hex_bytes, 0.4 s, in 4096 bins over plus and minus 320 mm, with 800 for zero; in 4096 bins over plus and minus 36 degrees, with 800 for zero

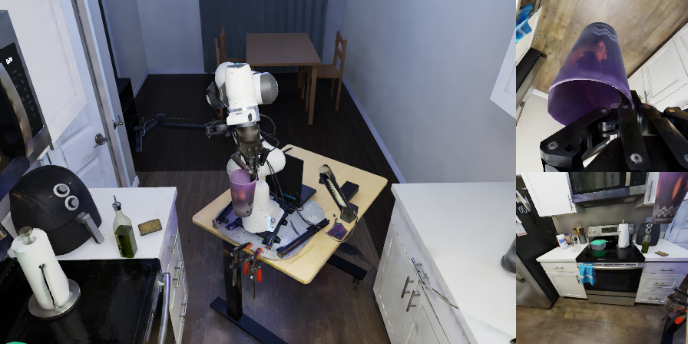R -12 687 991, 14 90 -41, 85 10 51, 6. Camera 1160, 0 56 83, 100 0 0

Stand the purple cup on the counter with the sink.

7659457D16F67CF5BAFFD
